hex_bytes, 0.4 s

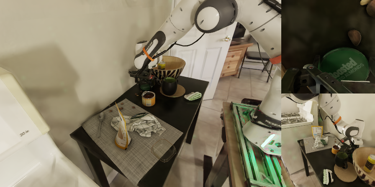R 9 539 877, 3 100 5, -91 0 41, 85. Camera 549, -3 55 83, 100 5 0

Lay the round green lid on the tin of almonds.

B4761F5937E08007E0539
